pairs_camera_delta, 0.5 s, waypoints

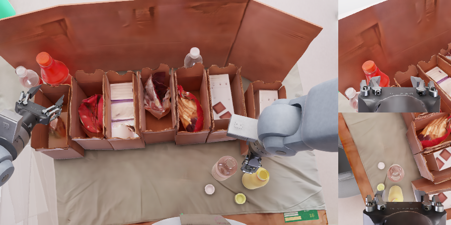R 207 118 859, -1 31 95, 27 -91 30, 65. L -335 -58 904, 16 -57 80, 90 42 12, 67. Camera 1172, 0 -31 -95

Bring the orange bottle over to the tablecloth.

R: position x=+0 y=+0 z=+0 rotation rx=+0.0 ry=+0.1 rz=-0.1 grip=+1 | L: position x=-49 y=-58 z=+29 rotation rx=-0.3 ry=+6.3 rz=-26.2 grip=+1
